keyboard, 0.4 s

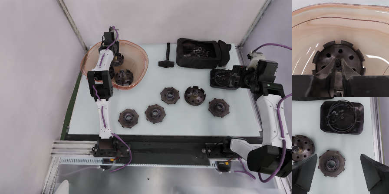R 427 721 458, 8 64 76, 99 0 -11, 85. L -263 844 799, -8 64 77, 99 15 -3, 9. Camera 950, -5 88 46, 100 6 0

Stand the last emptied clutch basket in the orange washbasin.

L> a10 r16 w5 i12 l6 x9
